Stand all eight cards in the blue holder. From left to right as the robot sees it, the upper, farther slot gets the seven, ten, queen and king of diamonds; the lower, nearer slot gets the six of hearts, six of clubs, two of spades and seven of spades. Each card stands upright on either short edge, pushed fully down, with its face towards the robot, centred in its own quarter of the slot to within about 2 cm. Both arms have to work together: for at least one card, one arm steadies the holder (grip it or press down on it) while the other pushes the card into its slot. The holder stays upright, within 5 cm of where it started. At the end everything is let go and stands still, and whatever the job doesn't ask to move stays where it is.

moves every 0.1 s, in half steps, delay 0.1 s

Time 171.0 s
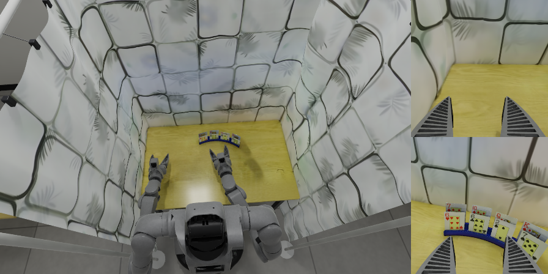C560 R510832421484542589596487523089e555799267 L418837411494550586600500507089e408791255

hold
hold
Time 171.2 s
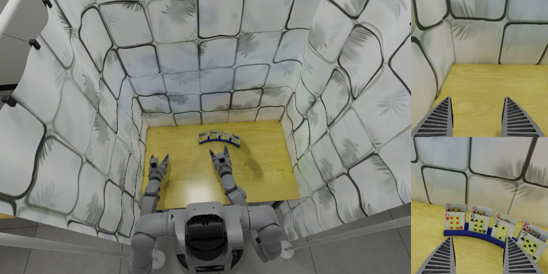C560 R510832421484542589596487523089e555799267 L418837411494550586600500507089e408791255

done
